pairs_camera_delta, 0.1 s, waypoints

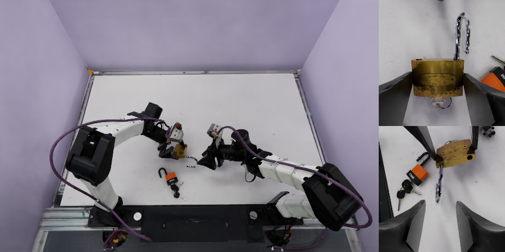R 51 125 907, -89 0 46, 37 -59 72, 44. L -42 99 959, 83 46 33, -25 82 -51, 67. Camera 953, -2 -51 -86

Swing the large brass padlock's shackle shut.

R: position x=-11 y=-7 z=+0 rotation rx=-4.3 ry=-0.2 rz=+4.3 grip=+1 | L: rotation rx=-0.1 ry=-0.7 rz=+0.0 grip=-42
